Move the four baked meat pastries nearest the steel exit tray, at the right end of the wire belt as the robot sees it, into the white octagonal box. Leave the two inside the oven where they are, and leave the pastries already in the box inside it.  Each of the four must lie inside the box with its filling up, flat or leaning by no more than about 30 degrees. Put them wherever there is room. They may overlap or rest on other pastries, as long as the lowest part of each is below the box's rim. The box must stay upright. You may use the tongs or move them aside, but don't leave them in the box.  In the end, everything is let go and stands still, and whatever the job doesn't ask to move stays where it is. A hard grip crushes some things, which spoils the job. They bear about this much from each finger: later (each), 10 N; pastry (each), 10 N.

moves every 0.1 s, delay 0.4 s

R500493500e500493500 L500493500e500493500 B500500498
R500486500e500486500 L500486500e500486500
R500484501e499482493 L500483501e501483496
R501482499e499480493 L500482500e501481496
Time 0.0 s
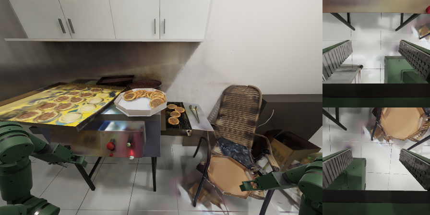C530 R609651317499596528600500504087e616636270 L393637335502595530600498501085e381623288 E500530

R501482499e499481498 L500482499e500482498
R500483501e498482491 L500483500e500482495
R500483499e499480492 L499482500e500481495
R500484501e498480486 L499483501e502482491
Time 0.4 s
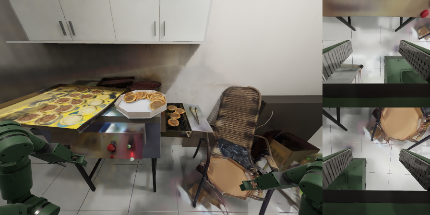C530 R603651317499596528600500503087e611638272 L388638338502595530600498500085e376625292 E500530

R500482499e498479487 L500482500e502480492
R501482499e498479491 L500483500e501481494
R501483501e497480485 L500484500e501482490
R500482500e498478485 L500482499e501480491
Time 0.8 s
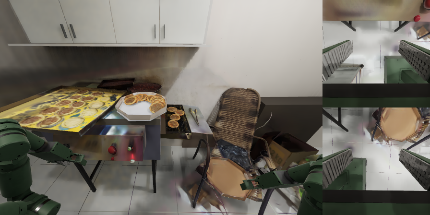C530 R608647315500596529600500503087e616634271 L393634336502595531600498499085e380621291 E500530

R500483500e498479489 L500482500e501480494
R500483499e499481493 L500482500e501481496
R500482499e500481497 L500482499e501482499
R501483501e498481492 L500483500e501482495
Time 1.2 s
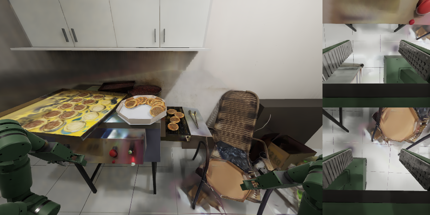C530 R606648315499596529600500503087e613635271 L390635335502595530600498500085e378622290 E500530

R500483499e498480492 L500482500e500481495
R500483499e500481496 L500482500e500481498
R501483501e499481491 L499483501e501482494
R500482499e498479491 L500482500e501481494
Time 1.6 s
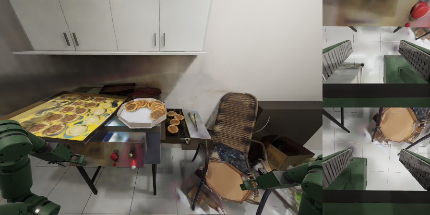C530 R608650315500596529600500502087e615637270 L392637338502595530600498499085e380624292 E500530

R500482499e499481495 L500482499e501481497
R501483501e498481489 L499483500e501482493
R500483499e498479489 L500482500e501481493
R500483499e499480493 L500482500e501481496
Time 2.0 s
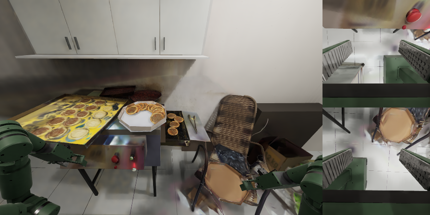C530 R605650312499596528600500503087e613637267 L390636333502595530600498500085e378624287 E500530

R501482499e500481498 L500482499e500482498
R500483501e499481492 L500483501e501482495
R500482500e498480492 L500482500e501481495
R501483499e499481496 L500483499e500482497
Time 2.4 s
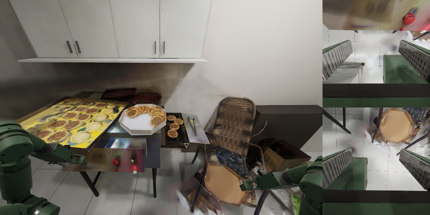C531 R611653313499596528600500504087e618640268 L395640332502595530600498500085e383627286 E500530

R500491501e498489490 L500491501e501490494
R500496499e499494491 L500496500e501495494
Re499497492 Le501498495
Re498498492 Le501498495
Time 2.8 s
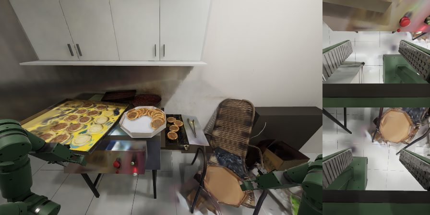C531 R604651313500596529600500502087e611639269 L389638336502595530600498499085e376626290 E500530

Re499498492 Le501498495
Re499498492 Le501498495
Re498498492 Le501498495
Re498498492 Le501498495
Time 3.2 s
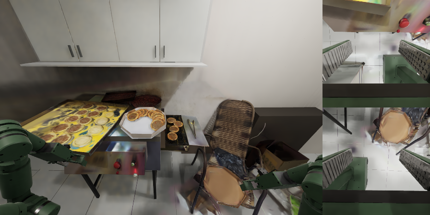C530 R609651317499596528600500504087e617638274 L394637337502595530600498501085e382625291 E500530

Re499498492 Le501498495
B504498506
B508495512
B512492517
B515490518
B516490520
B516490521
B516490521
B516490521
B516490521
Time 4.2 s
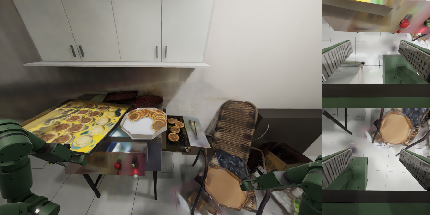C530 R609652317499596528600500504087e617639272 L394639335502595530600498501085e382626289 E500530

B516489521
B516489521
B516489521
B516490521
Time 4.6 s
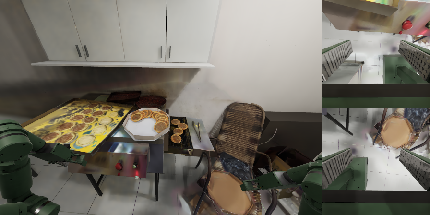C530 R605651318499596528600500504087e613638273 L390638337502595530600498501085e378625290 E500530

B516490521
B516490521
B516490521
B516489521
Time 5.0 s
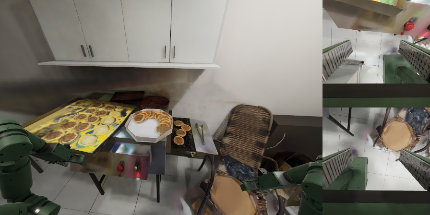C530 R608655320499596528600500505087e616642276 L393642338502595530600498501085e381629292 E500530

B516489521
B516489521
B516490521
B515490521
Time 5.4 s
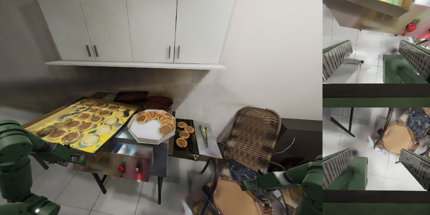C530 R606651317499596528600500505087e614638272 L390638333501595530600498502085e378625287 E500530

B515490521
B515490521
B516490522
B516489522
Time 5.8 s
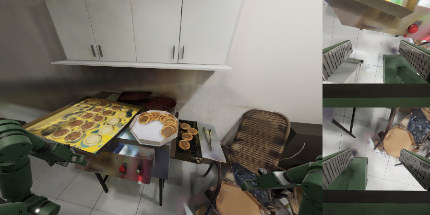C530 R606650317499596528600500505087e614637273 L391637336502595530600498501085e379624289 E500530

B516489521
B516489521
B516489521
B516490521
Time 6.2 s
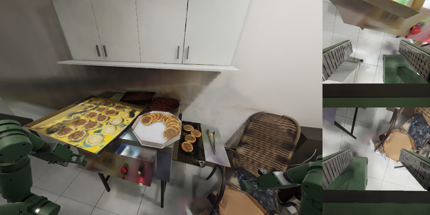C530 R605652318499596528600500505087e613639274 L389639335502595530600498502085e378626289 E500530

B516490521
B515490521
B515490521
B515489521
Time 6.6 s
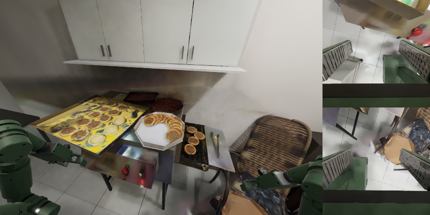C530 R606653318499596528600500504087e614640273 L390640336502595530600498501085e378627290 E500530

B516489521
B516489521
B516490521
B516490521
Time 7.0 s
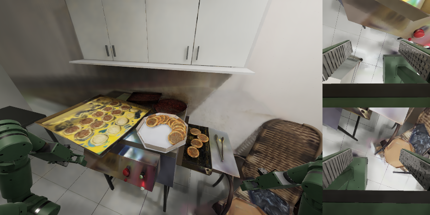C530 R610649323499596528600500506087e618636278 L394636339501595530600498502085e383623293 E500530

B516490522
B515490522
B515489521
B515489521
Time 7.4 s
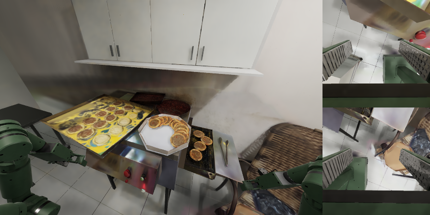C530 R607651318499596528600500505087e615638274 L391638336502595530600498501085e380625290 E500530

B516489521
B516489521
B516490521
B516490521
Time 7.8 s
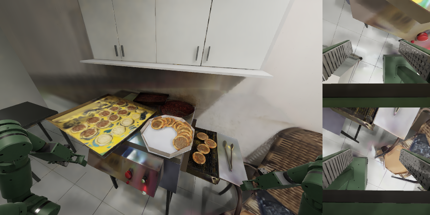C530 R608650321499596528600500505087e616637276 L392637338502595530600498501085e381624292 E500530

B515490521
B515490521
B515489521
B516489521
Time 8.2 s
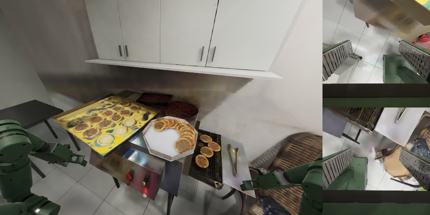C531 R606646318499596528600500504087e614633274 L390633338502595530600498501085e378620292 E500530

B516489522
B516489522
B516490521
B515490521
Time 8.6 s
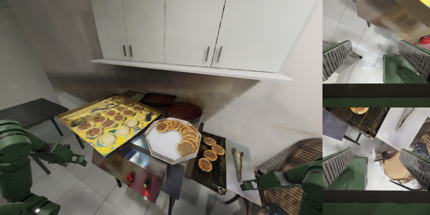C530 R610649315499596528600500504087e618636271 L395636334502595530600498501085e382623288 E500530

B515490521
B515490521
B515489521
B516489521
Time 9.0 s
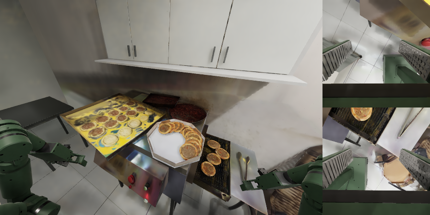C530 R610648318499596528600500505087e618635274 L394634336502595530600498501085e383622290 E500530

B516489521
B516490521
B516490521
B515490521
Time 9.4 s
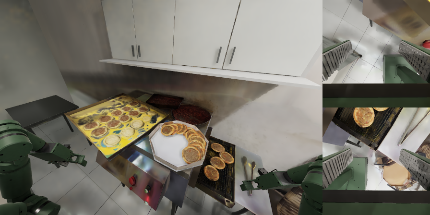C530 R607652319499596528600500505087e615639275 L391638336501595530600498502085e380626289 E500530

B515490521
B515490521
B516490522
B516490521
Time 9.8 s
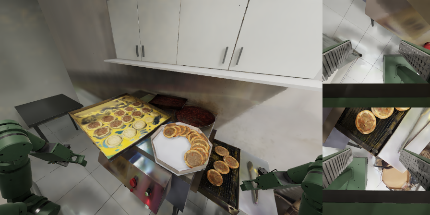C530 R608646320499596528600500505087e616633276 L392633338502595530600498501085e380620292 E500530

B516490522
B516490521
B516490521
B516490521
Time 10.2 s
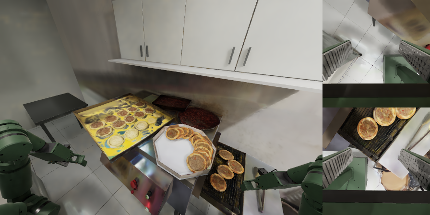C530 R606651320498596528600500507087e615638276 L390638334501595530600498503085e379625288 E500530

B516490521
B516491521
B516491521
B516491521
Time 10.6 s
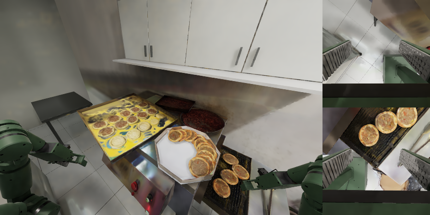C530 R611653318499596528600500504087e618640274 L395640337502595530600498501085e383627291 E500530

B516491521
B516490522
B516490522
B512493516
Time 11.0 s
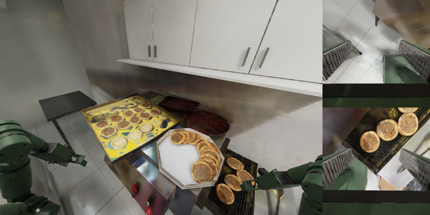C530 R606650318499596528600500504087e614637274 L390637337502595530600498501085e378624291 E500530

B508496510
B504498506
hold
hold
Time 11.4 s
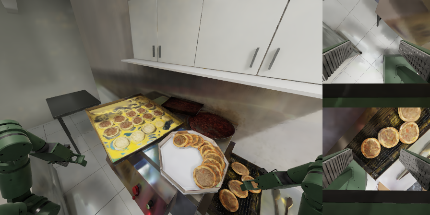C530 R606652318499596528600500505087e614639272 L390639336502595530600498501085e378626290 E500530

hold
hold
hold
E320575
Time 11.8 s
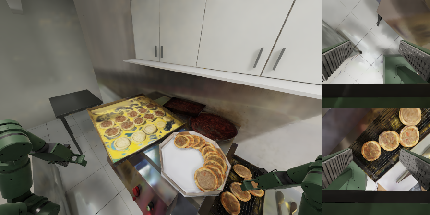C530 R604649315499596528600500503087e611636270 L388636336502595530600498500085e376623290 E498532

E320575
E366529
E437503
E486500
hold
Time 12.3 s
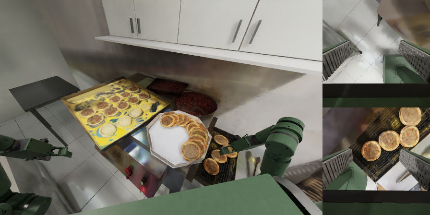C540 R593651330495596528598500519087e607638287 L377638317497595530599498515085e372625270 E484541

hold
R502502504499504501500
R505504507499508502500
R510509514497515503500e522502499
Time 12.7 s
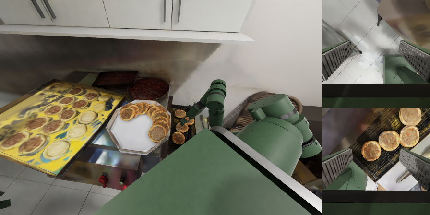C545 R540646362483596523579500561087e573633330 L353632253484595526581498558085e370620208 E464545

R514513520495522504500e525502498
R520516526495530505500
R521519531494535507500
R520521533493536508500
R517521534493538508500
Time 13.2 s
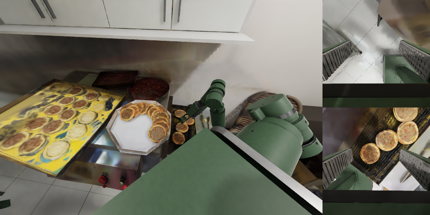C545 R543649368483596522591506541087e578634328 L353632253484595526581498558085e370620208 E464545

R513521534493538508500
R509521534493537508500
R505521535493538508500
R501520535494538508500
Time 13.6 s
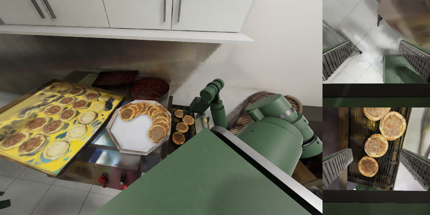C545 R552658383485596522597519483087e580635326 L353632253484595526581498558085e370620208 E464545

R494519535494537507500
R489519536494537507500
R483518535494536508500
R479518534494536508500
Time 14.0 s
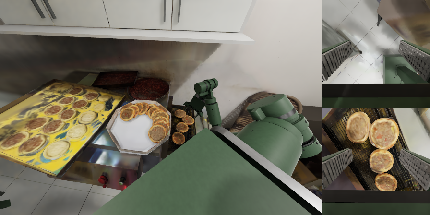C545 R555668399486597522566526430087e573634328 L353632253484595526581498558085e370620208 E464545

R480514529495530506500
R482511523496524505500
R488507516498516503500
R493504509499509502500
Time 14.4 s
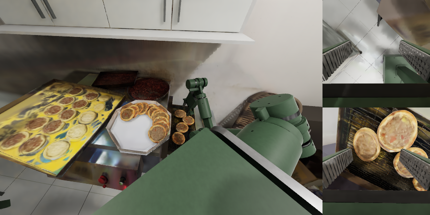C545 R548677415487597521512522403087e562630333 L353632252484595526581498558085e370620208 E464545

R497502505499505501500
hold
hold
hold
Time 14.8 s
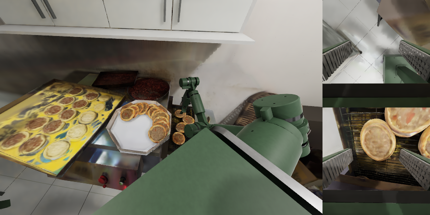C545 R543680423487597521485518403087e556626337 L353632252484595526581498558085e370620208 E464545

hold
R500503499500500498500
R501506498500500496500
R502512497499500493500
R503518496498500490500
R502522496498500492500
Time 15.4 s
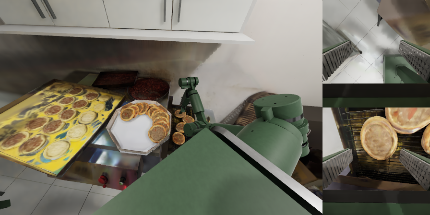C545 R543681423489597520484518403087e555626337 L353632252484595526581498558085e370620208 E464545

R501524497499500495500
R501520498
R501517499
R501512499
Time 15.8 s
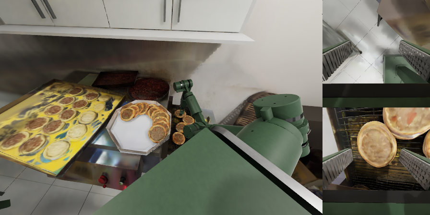C545 R543688422500598518486518403087e554626336 L353632252484595526581498558085e370620208 E464545

R500506499
R500502504
R502501509
R503500515
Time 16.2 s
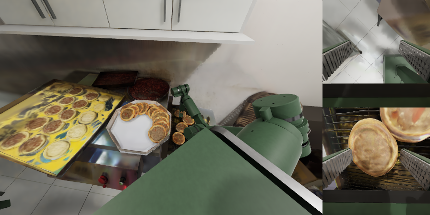C545 R544696422502598518486518403087e555627335 L353632252484595526581498558085e370620208 E464545

R503499519
R503498522
R503499524
R503499521
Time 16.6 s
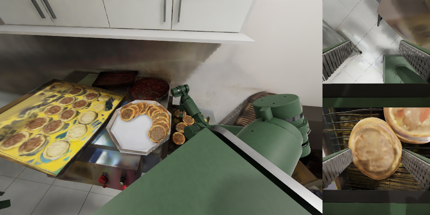C545 R544697425502598518486518403087e556625338 L353632252484595526581498558085e370620208 E464545

R503498517
R502499511
R501499507
R500500502
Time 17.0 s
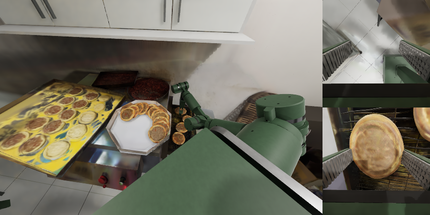C545 R546697435502598518486518403087e557620345 L353632252484595526581498558085e370620208 E464545

R500501498498500500500
R500502498496500501500
R500501500496500501500
R500501500497499500500
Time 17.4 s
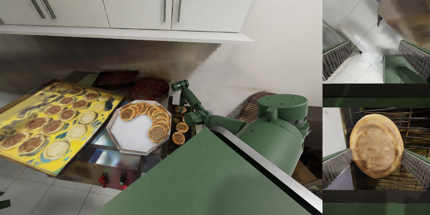C545 R546697439502598518486518403087e557616350 L353632252484595526581498558085e370620208 E464545

R500501500497499500500
R500502500
R499502500498500501500
Re505495505
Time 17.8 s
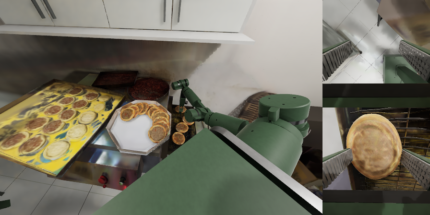C545 R546698438502599513486513402087e557613353 L353632252484595526581498558085e370620208 E464545

hold
hold
hold
hold
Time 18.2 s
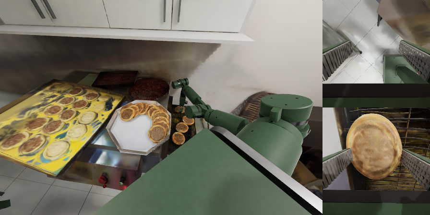C545 R546698438501600510486510401087e558610355 L353632253484595526581498558085e370620208 E464545

R501500500
R501501500
hold
hold
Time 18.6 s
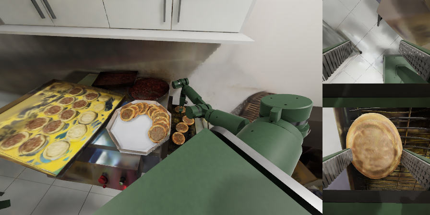C545 R546699438501600510486510401087e559611355 L353632252484595526581498558085e370620208 E464545

hold
hold
R500497500502500499500
R500494500504500499500
R501498503
R503501507
R502500505
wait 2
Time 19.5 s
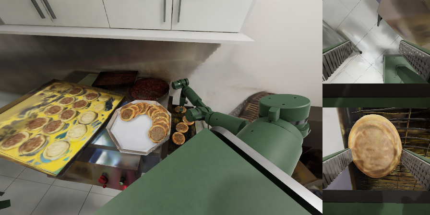C545 R546698438501599513486513402088e559613354 L353632252484595526581498558085e370620208 E464545

hold
R500499502
R501499503
R501499502
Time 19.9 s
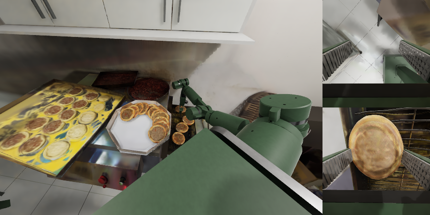C545 R547698440502599513486513402088e559612355 L353632252484595526581498558085e370620208 E464545

hold
hold
hold
R500501500
R500503499
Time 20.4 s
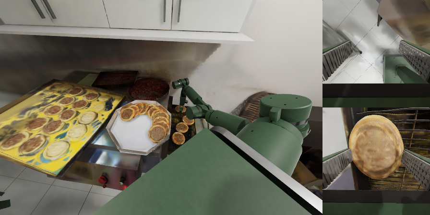C545 R547698440501599513486513402088e559611355 L353632252484595526581498558085e370620208 E464545

R500501501
R500500503
R500491502506500499500
R500483502513500498500
R500480502516500498500
R500477503517500498500
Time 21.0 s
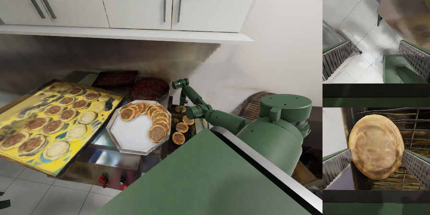C545 R547698440501599512487512402089e559613353 L353632252484595526581498558085e370620208 E464545

R498478504516495495500
R496479506515489493500e512519474
R495482507512487492500e514513483
R497485507509487490500
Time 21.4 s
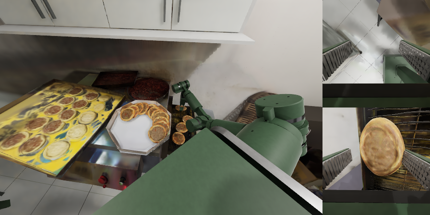C545 R547689442504593535487536407089e560624342 L353632252484595526581498558085e370620208 E464545

R506489507507509505500
R515493505506530520500
R507496505503513509500
R497498505499493495500
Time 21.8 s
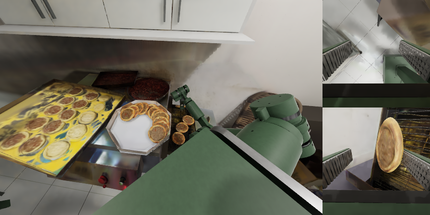C545 R545680446507584554510554416088e563630333 L353632252484595526581498558085e370620208 E464545

R498499503499495496500
hold
hold
hold
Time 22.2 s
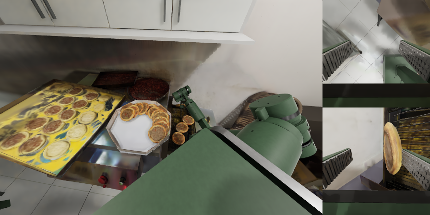C545 R548678449507582557488557419088e563631331 L353632252484595526581498558085e370620208 E464545

R499500496500500500478
R498499491499500500478
R498501491499500500465
R499502494499500500483
R500504495499500500471
